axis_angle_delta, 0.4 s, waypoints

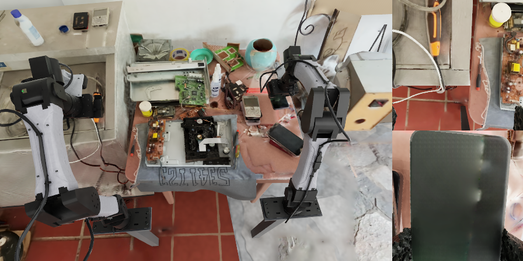R 458 -353 97, 26 1 -97, 4 -100 0, 68. L 274 357 310, 48 0 -88, 1 -100 0, 94. Camera -189 33 895, 53 -2 -85, -7 -100 -2

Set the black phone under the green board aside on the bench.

right position: -0.1 -0.8 -7.1; rotation: 0.08 0.62 0.78 1.9; gripper: 5.5
